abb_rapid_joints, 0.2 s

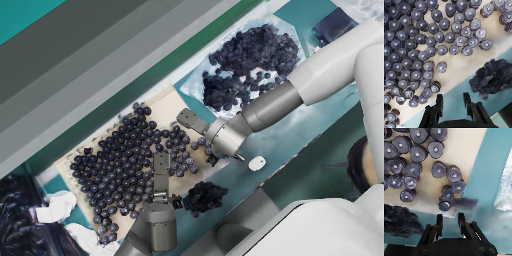R joints 64 39 -105 -111 141 22 -68, 261 -107 51, -1 0 -100, 23 -97 0, 26. L joints -32 45 70 -127 -115 51 76, 257 84 96, 21 -14 -97, -60 -80 -1, 35. Camera 193 45 1054, 17 -14 -98, -64 -77 0
T_ROB_R: MoveAbsJ [64.3,39.1,-105.2,-111.4,141.3,21.9,-68.4], vmax, fine, tool0;
T_ROB_R: g_MoveTo 26.0;
T_ROB_L: MoveAbsJ [-32.2,45.1,70.3,-126.7,-114.9,51.3,75.8], vmax, fine, tool0;
T_ROB_L: g_MoveTo 34.8;

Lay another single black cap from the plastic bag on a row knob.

T_ROB_R: MoveAbsJ [65.5,44.5,-104.8,-113.1,141.5,22.5,-67.4], vmax, fine, tool0;
T_ROB_R: g_MoveTo 25.9;
T_ROB_L: MoveAbsJ [-38.4,39.3,77.7,-123.7,-118.3,43.4,79.2], vmax, fine, tool0;
T_ROB_L: g_MoveTo 33.1;
